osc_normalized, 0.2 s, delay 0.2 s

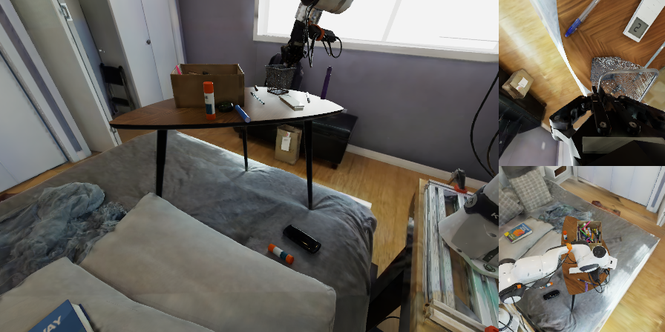R 699 -279 89, 30 2 -96, 29 95 11, 4. Camera 292 564 241, 46 -67 -58, -81 -58 3

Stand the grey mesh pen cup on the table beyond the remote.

[-0.001, -0.001, 0.002, 0.000, 0.000, 0.000, 1.00]
